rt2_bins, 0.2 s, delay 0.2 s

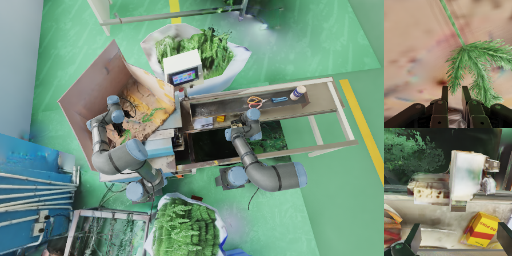R 392 -447 19, 16 5 -98, -9 100 4, 88. L 419 445 32, -50 16 -85, -66 -70 26, 18. Camera -48 -25 1447, 30 -4 -95, -14 -99 0

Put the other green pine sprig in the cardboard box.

0 128 128 128 128 128 128 1 128 124 165 128 128 128 86
